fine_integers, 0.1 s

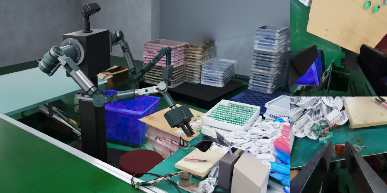R 758 -291 60, 66 -34 -67, -47 -88 -1, 23. L 432 420 71, 1 -2 -100, 1 -100 2, 80. Camera 1027 -1740 801, -32 88 -34, 94 34 0
75754,-29108,6001,26304,-6578,11653,2276,43216,42023,7066,31258,153,225,8000

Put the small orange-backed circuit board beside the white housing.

75176,-28906,7281,26281,-6509,11643,1513,43216,42023,7066,31239,152,246,8000
